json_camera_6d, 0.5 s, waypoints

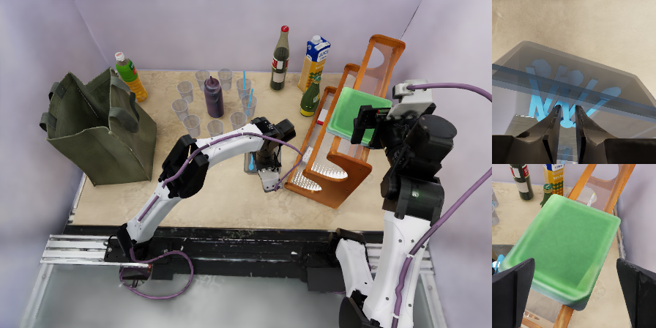R 311 -105 643, 5 -75 66, 100 -2 -10, 90. L 56 -16 984, 5 41 91, -96 28 -8, 15. Camera 890, 0 -46 -89
{"right": {"position": [0.311, -0.105, 0.643], "rotation": [-0.084, -0.662, -0.745, 0.995, -0.019, -0.095], "gripper": 0.090}, "left": {"position": [0.056, -0.016, 0.984], "rotation": [0.282, 0.869, -0.406, -0.958, 0.276, -0.076], "gripper": 0.015}}

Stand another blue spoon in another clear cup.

{"right": {"position": [0.311, -0.105, 0.643], "rotation": [-0.084, -0.661, -0.746, 0.995, -0.020, -0.095], "gripper": 0.090}, "left": {"position": [0.059, -0.015, 0.990], "rotation": [0.282, 0.868, -0.408, -0.959, 0.274, -0.080], "gripper": 0.010}}
